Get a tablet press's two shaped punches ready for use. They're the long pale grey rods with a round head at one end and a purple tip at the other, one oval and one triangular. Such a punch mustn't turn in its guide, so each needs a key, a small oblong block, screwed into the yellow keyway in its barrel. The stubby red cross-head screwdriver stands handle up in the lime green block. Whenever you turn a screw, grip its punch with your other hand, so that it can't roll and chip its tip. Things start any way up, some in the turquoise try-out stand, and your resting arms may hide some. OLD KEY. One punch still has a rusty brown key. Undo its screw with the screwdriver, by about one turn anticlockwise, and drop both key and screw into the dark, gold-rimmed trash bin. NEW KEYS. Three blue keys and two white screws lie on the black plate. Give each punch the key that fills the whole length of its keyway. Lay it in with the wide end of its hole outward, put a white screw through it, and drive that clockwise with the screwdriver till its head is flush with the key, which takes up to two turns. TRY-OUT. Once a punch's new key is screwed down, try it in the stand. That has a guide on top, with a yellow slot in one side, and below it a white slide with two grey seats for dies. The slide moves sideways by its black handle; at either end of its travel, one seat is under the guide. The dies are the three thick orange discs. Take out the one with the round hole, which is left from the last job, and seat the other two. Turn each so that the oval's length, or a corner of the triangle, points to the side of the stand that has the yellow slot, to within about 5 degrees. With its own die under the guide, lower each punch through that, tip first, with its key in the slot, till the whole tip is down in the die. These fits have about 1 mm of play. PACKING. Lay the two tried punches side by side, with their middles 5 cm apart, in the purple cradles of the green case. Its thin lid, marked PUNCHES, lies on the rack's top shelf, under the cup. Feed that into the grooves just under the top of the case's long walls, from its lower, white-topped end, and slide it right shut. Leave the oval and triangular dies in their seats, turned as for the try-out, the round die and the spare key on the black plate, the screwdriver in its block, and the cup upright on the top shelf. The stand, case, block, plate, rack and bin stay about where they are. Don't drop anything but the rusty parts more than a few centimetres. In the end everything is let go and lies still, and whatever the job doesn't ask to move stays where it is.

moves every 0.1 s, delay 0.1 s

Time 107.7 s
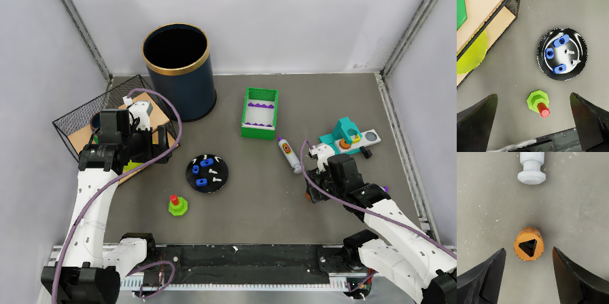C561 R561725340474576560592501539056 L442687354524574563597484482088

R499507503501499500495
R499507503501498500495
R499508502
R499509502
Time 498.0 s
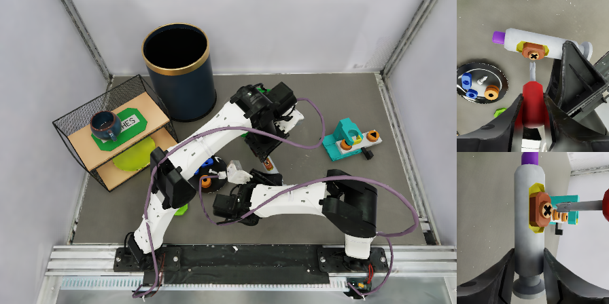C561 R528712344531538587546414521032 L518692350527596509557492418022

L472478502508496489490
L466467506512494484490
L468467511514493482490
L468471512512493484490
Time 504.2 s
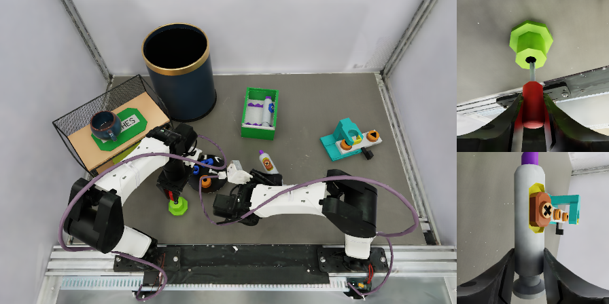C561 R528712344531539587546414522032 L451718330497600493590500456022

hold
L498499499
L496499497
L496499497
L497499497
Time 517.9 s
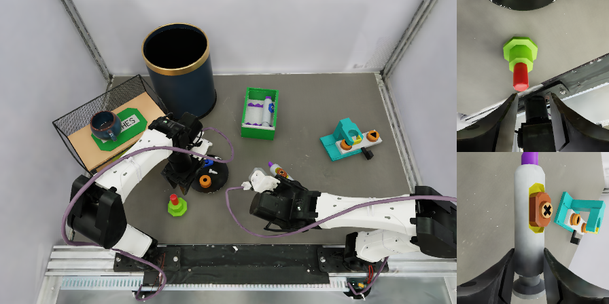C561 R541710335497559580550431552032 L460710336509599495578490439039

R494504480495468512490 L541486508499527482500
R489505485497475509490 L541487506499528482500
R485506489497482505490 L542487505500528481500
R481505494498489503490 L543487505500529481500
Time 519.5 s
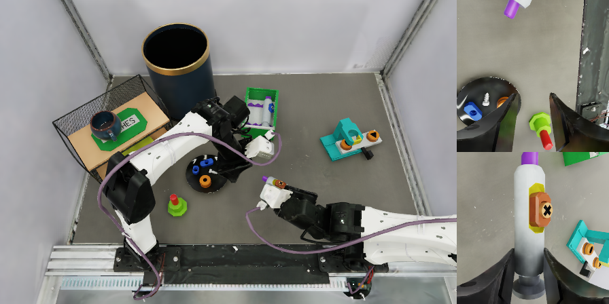C561 R540711329469561573540439568032 L503700339546585473484478404039

L563489493505526478500
L551491493504521481500
L548491493503519483500
L544490493503516484500
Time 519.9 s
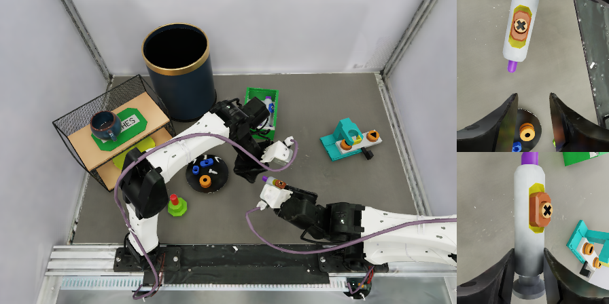C561 R540711329469561573540439568032 L516699337550580467464485408039

L544490494503515485500
L540492492502514486500
L534492493501512488500
L529496494500510489500
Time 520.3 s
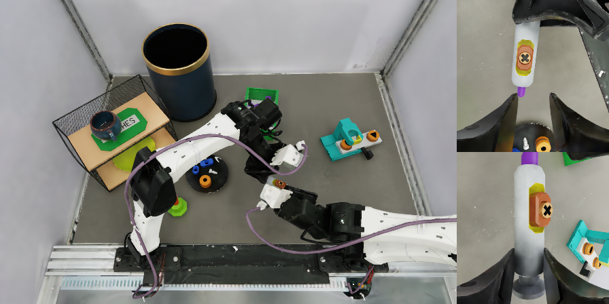C561 R540711329469561573540439568032 L525699336552578464453491412039

L525498495500508490500
L523501494499508491500
L523501494499507491500
L523503493499507491500
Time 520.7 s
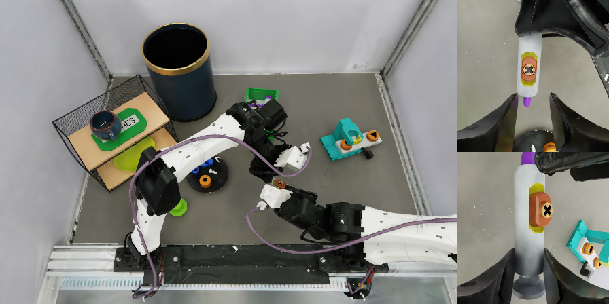C561 R540711329469561573540439568032 L527699336553577463450493414039

L523503494500507491500
L521502494499507491500
L518502494499506493500
L515502494498505494500
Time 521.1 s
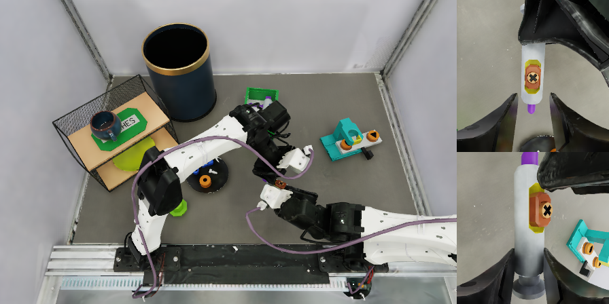C561 R540711329469561573540439568032 L530700336554576463448496415039

L513501494498505494500
L513500494498505494500
L513500494498505494500
L511501494498504495500
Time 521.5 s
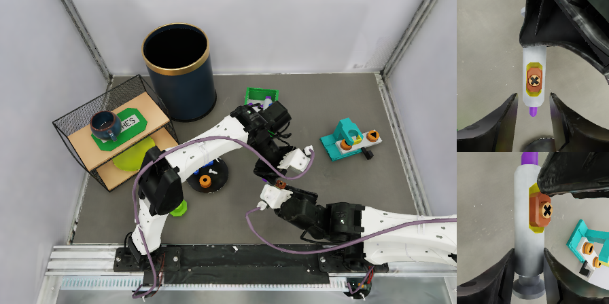C561 R540711329469561573540439568032 L531700335555574462446496416039

L508500496498503497500
L504498498
L501498500
L500497501
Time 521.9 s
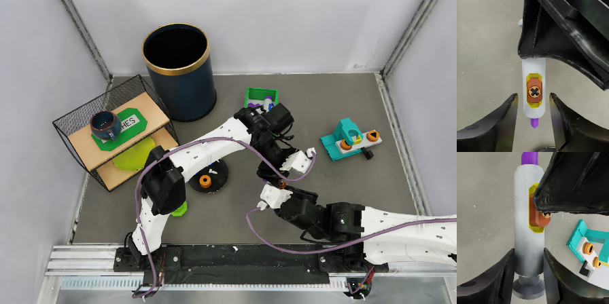C561 R540711329469561573540439568032 L533701334555572458444496418039

L500496501
L500497502
L499498501
hold
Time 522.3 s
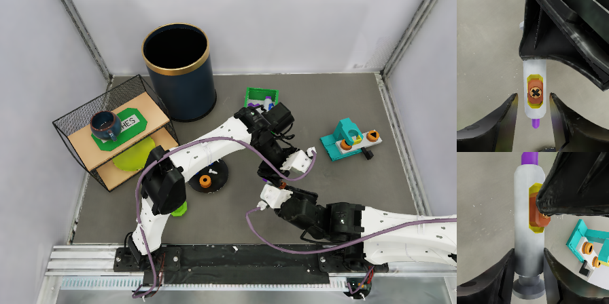C561 R540711329469561573540438568032 L534700334556572459443497418039

L498501500
L498501500
L498501500
L498501500
hold
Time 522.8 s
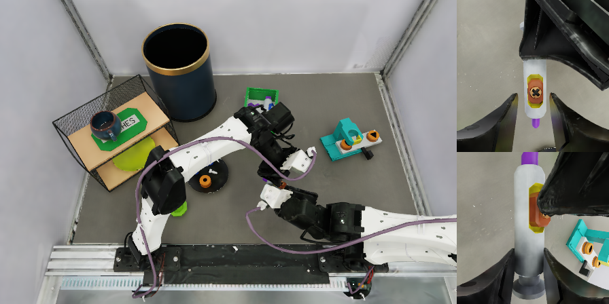C561 R540711329469561573540438568032 L534700334556572459443497418039

hold
hold
L499504500500499500494
L500507499500499500494
L500510499500499500495
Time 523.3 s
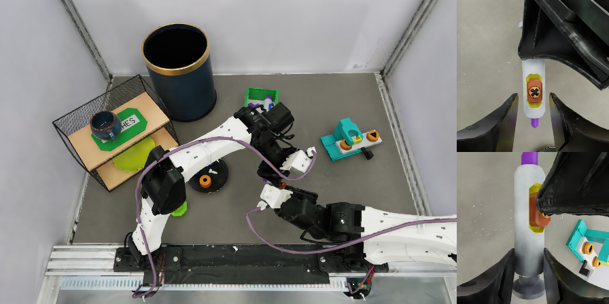C561 R540711329469561573540438568032 L534700334556572459443497418034

L500512498
L501512498
L501511498
L502508498
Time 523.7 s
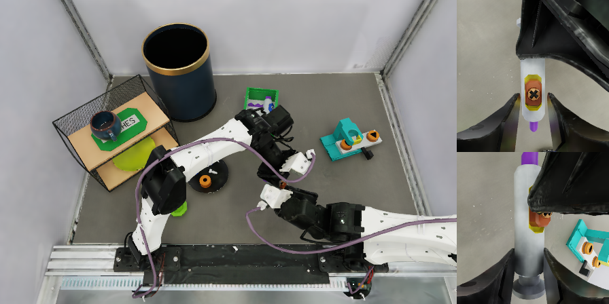C561 R540711329469561573540438568032 L533704334555572458444495417034

L502505498
L502501498
L501500498
L500501498
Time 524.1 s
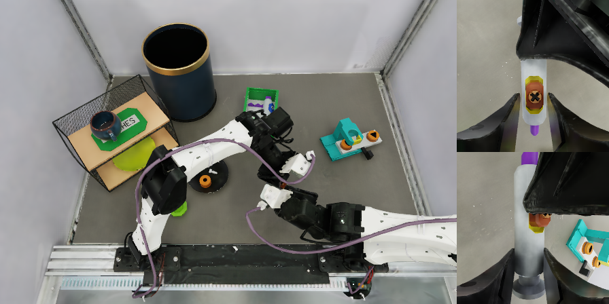C561 R540711329469561573540438568032 L534705334556572458444496417034

L500501498
L500499498
L501495499
L501494500
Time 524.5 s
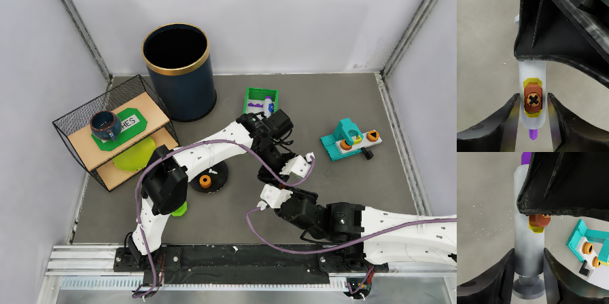C561 R540711329469561573540438568032 L534707333555572458444495417034

L500494501
L499496501
hold
L499501501
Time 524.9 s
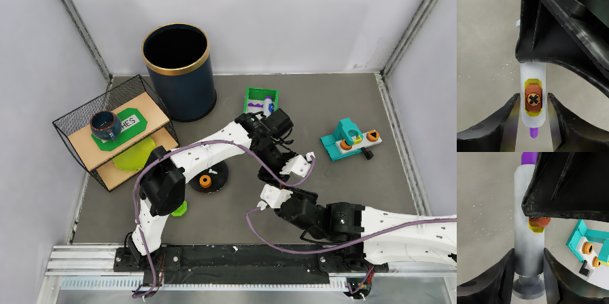C561 R540711329469561573540438568032 L534705333557571459444497417034

L499502501
L499502501500500501466
L499502501500500501466
L499502501500500501477
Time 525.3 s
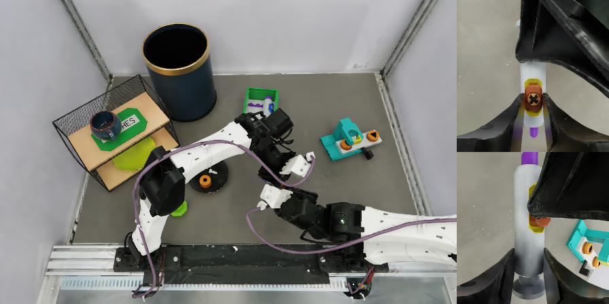C561 R540711329469561573540438568032 L534705333557571459444497417020

L499502500500500501481
L499502500500500501481
L499502500500500501481
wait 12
L499497501
L499492501
L499488501
L500483501
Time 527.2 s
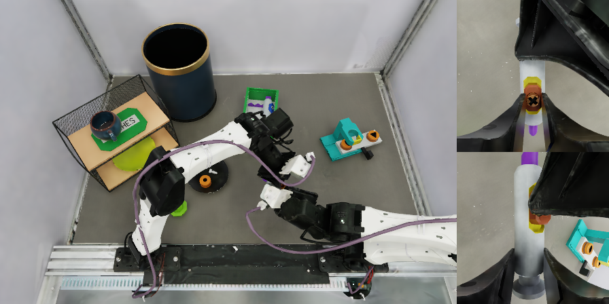C561 R540711329469560573540439568032 L533704333556573460444497417020

L501482501
L502481501
R502501500 L503486501
L504492502
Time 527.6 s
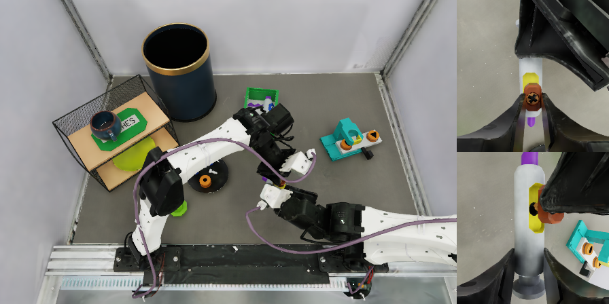C561 R540711329469560573540439568032 L532699333555574460445496417020

L504497501
L505498502499501497490
L506497503499501497490
L507497503499501496490
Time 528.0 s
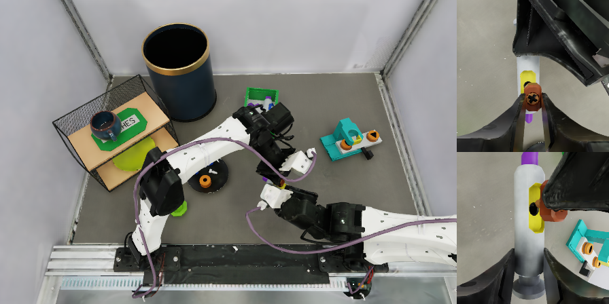C561 R540711329469561573540439568032 L532699333554574460445495417020

L506497503499501496490
L505497501499501497490
L505496499499501496490
L505496499499501497490
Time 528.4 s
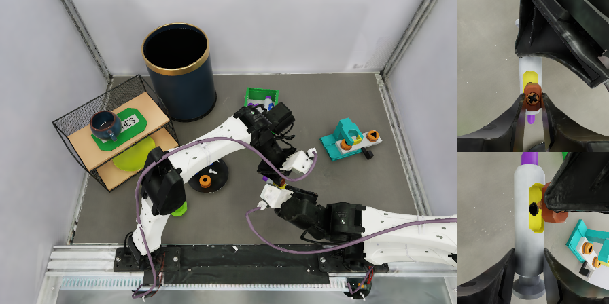C561 R540711329469561573540439568032 L533699334554574460444496417020

L504497499
L503497499
L502498500
hold
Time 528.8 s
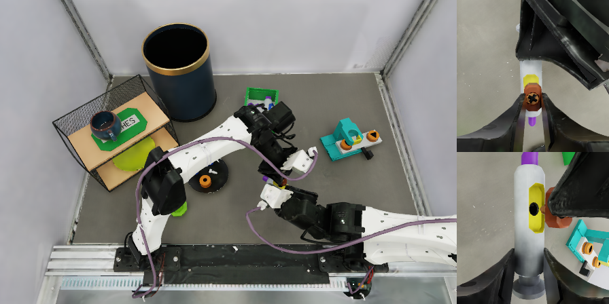C561 R540711329469561573540439568032 L533698333555572458443496418020

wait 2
L492489511501495499490
L484478521502490498490
L475473531502485498490
L469468536503482497490
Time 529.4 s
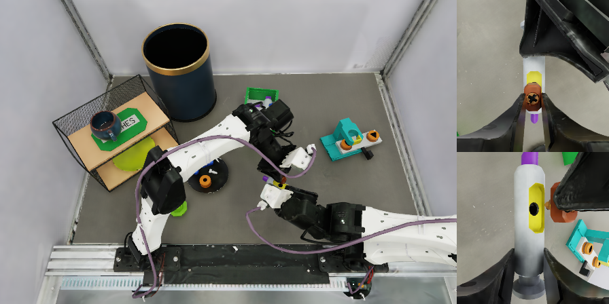C561 R540711329469561573540439568032 L531698338558572461448496415020

L467464534504481496490
L467464531504481496490
L467469530504481497490
L466476530502480498490
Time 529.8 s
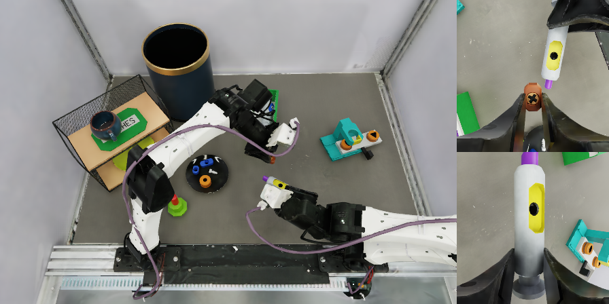C561 R540711329469561573540439568032 L523687349568569475463503407020

L474486520501485500490
L474486521501485500490
L473483522502484500490
L469478528503482499490
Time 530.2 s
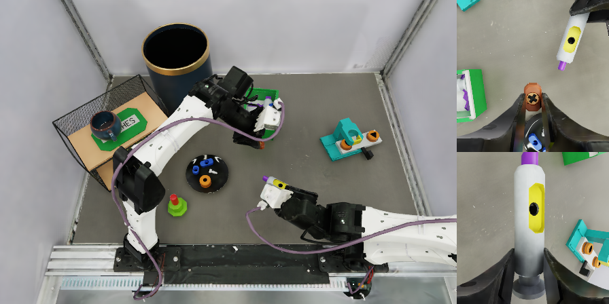C561 R540711329469561573540439568032 L517684357572567484475503403020

L473479522503484499490
L472475525504483499490
L473472525505483498490
L470469531505481498490
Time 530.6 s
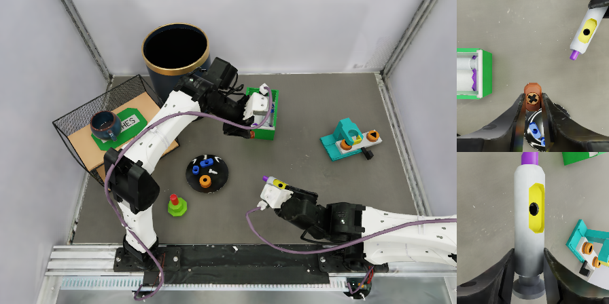C561 R540711329469561573540439568032 L510680364575566493489502401020

L475472525505484498490
L473470527506483498490
L473471526505483498490
L469468531506481497490
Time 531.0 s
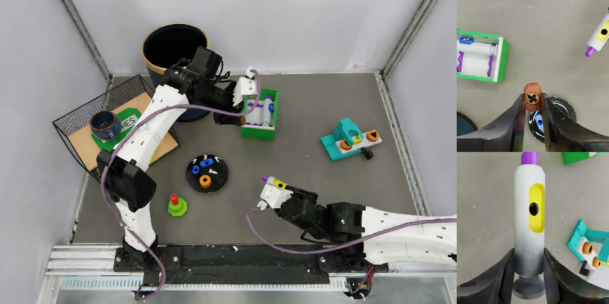C561 R540711329469561573540439568032 L504675372577564504502504400020

L474471525506484498490
L472473527505482498490
L473474527505482498490
L469471532505480497490
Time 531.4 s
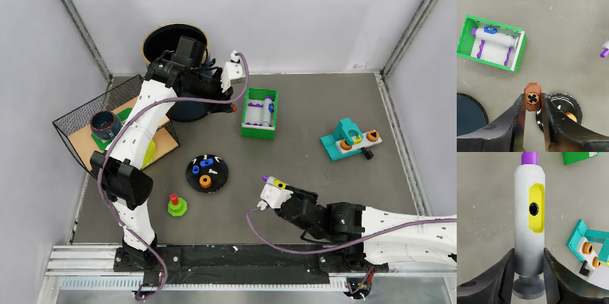C561 R540711329469561573540439568032 L497668380578560516515506401020

L475476526505483498490
L472478530504482497490
L473482531503482497490
L470480536504480496490
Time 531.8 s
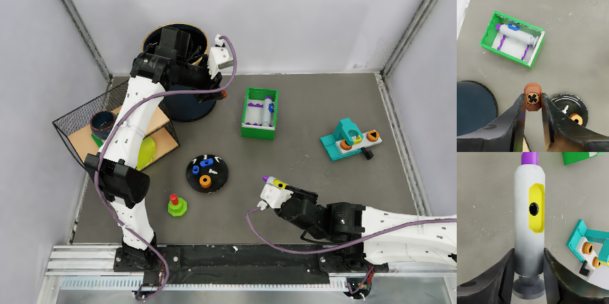C561 R540711329469561573540439568032 L490662387578556528528508404020

L467480542504478496490
L465483544504477495490
L467485543503477495490
L467487544504477495490
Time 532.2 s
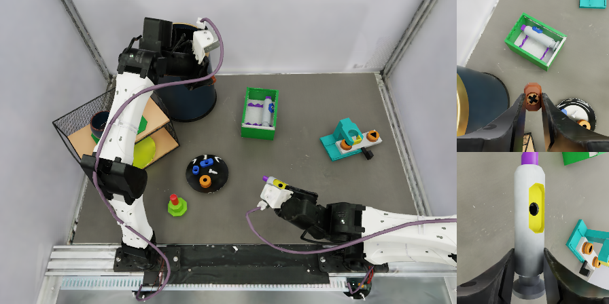C561 R540711329469561573540439568032 L482657397575551542545508411020

L466486545505477494490
L467486544505478494490
L465488545506477494490
L464489547506477493490
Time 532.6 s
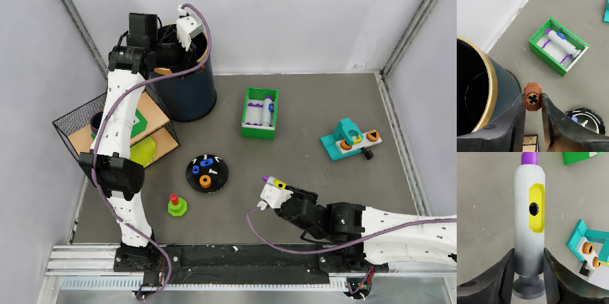C561 R540711329469561573540439568032 L473654408570545555559506419020

L465491545507477493490
L464495546507477493490
L463501546506477493490
L464505545505478493490
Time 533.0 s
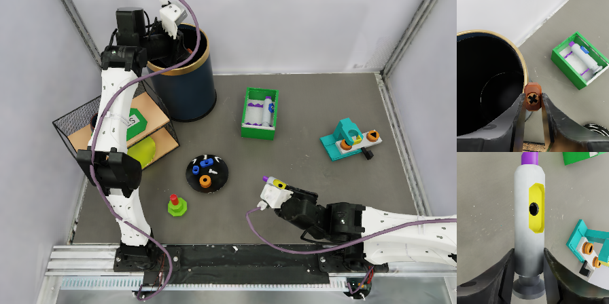C561 R540711329469561573540439568032 L465652418563537568572506430020

L472506536504481495490
L475507532504483495490
L478506527504485496490
L478505526505486496490
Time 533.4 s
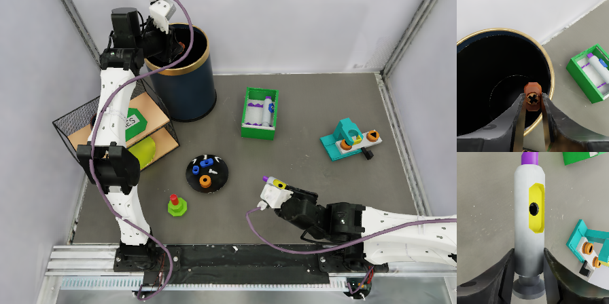C561 R540711329469561573540439568032 L460654426557533575579503439020

L476505525504486496490
L478507522504486497490
L481506520503487497490
L482506518503488498490
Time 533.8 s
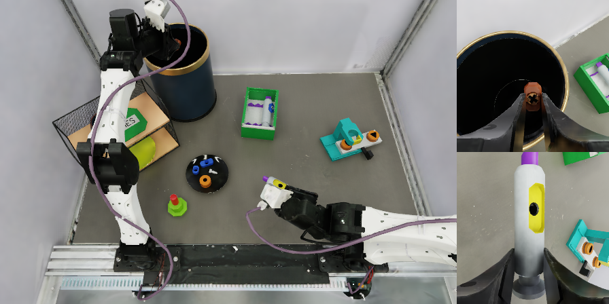C561 R540711329469561573540439568032 L456656431553529579583502444020

L483503516503489498490
L482503516503489498490
L482506516502489498490
L484507514501490498490
